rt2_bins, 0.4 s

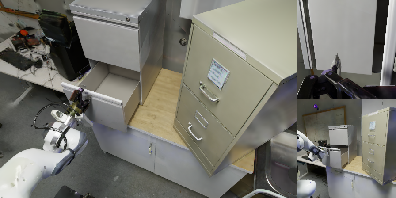R 574 247 375, 97 10 22, 22 3 -98, 80. Camera 107 -351 1113, 57 29 -77, 45 -89 0

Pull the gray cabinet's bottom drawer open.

0 114 126 125 127 140 127 1
